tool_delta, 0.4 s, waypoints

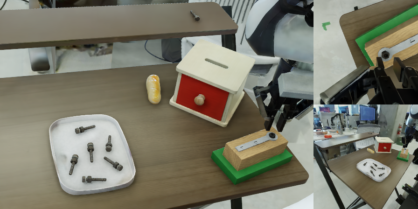R 339 608 721, 0 100 0, -100 0 -4, 24. Camera 690, 9 63 77, 99 -15 0

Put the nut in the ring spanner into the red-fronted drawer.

R501498514500500500499
